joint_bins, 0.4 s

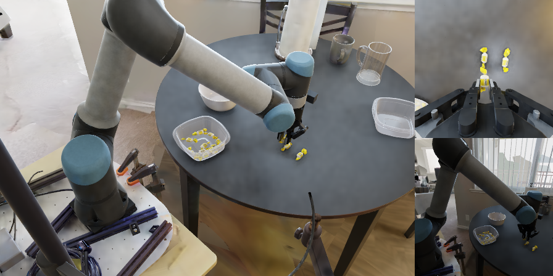R joints -216 -66 105 -129 -90 -43, 548 -232 84, 1 0 -100, 13 -99 0, 15. Camera -208 -646 916, 49 50 -71, 71 -70 0

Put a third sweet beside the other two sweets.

129 137 132 115 126 130 0
